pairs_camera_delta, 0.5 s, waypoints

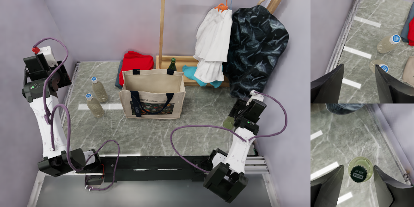R 441 47 902, 35 -34 88, 90 38 -21, 56. L -420 -105 762, -29 -37 88, 94 -30 19, 55. Camera 961, 1 -51 -86

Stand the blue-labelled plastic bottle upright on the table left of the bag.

R: position x=-86 y=-45 z=-63 rotation rx=+1.0 ry=-10.9 rz=-22.7 grip=-1 | L: rotation rx=-0.1 ry=+0.0 rz=+0.0 grip=+1
